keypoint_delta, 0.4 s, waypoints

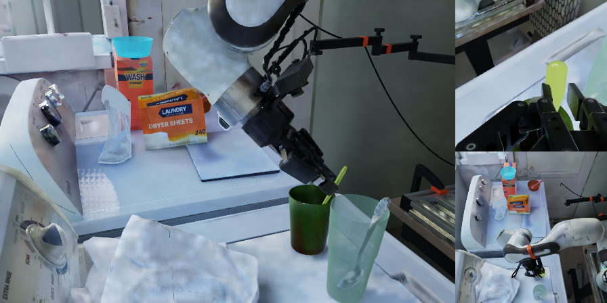R 161 305 589, 71 67 -22, -29 0 -96, 20. Camera 445, 0 39 92, 100 0 0

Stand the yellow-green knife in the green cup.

R509501502489506489501507525
